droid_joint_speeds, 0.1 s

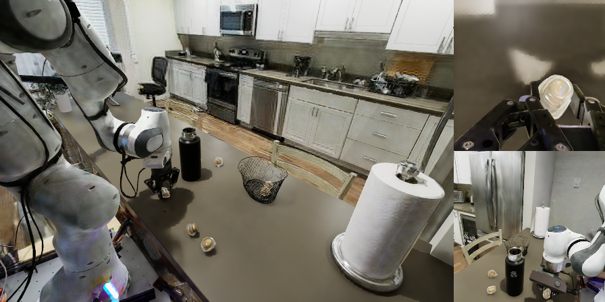R joints 22 -14 5 -169 3 155 113, 297 147 18, 1 0 -100, 100 3 1, 39. Camera -15 -498 594, 62 62 -48, 72 -70 4

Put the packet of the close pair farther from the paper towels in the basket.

[-0.35, -0.66, -0.29, 0.06, -0.18, -0.73, -0.47, 0.56]
